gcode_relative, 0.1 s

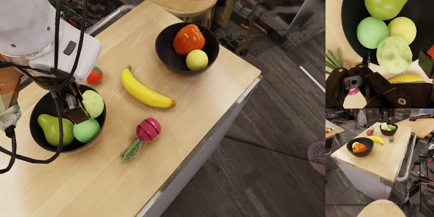R 590 -123 112, -2 4 -100, -91 41 4, 74. Camera 879 -195 553, -30 35 -89, 76 65 0

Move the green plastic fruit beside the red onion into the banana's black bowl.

G91 G1 X-5.8 Y-6.7 Z2.7 A-2.8 B-4.5 C-4.3 S79.3
